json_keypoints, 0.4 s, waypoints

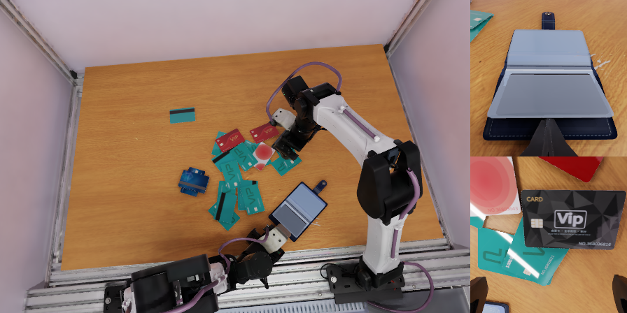R 385 -162 56, -5 6 -100, 72 -69 -8, 92. L 144 -90 16, 57 -70 -43, -77 -63 1, 0. Camera 68 32 864, 34 -1 -94, -9 -100 -2
{"right": {"points": [391.7, -170.0, 175.4, 345.0, -123.5, 60.5, 425.3, -201.5, 51.2]}, "left": {"points": [75.9, -5.6, 67.1, 136.3, -96.3, 16.0, 151.8, -83.7, 15.8]}}

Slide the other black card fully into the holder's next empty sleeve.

{"right": {"points": [401.8, -168.5, 166.9, 359.8, -128.9, 47.4, 441.1, -207.6, 46.4]}, "left": {"points": [74.3, -3.5, 59.0, 134.2, -92.5, 4.2, 149.7, -79.8, 4.3]}}
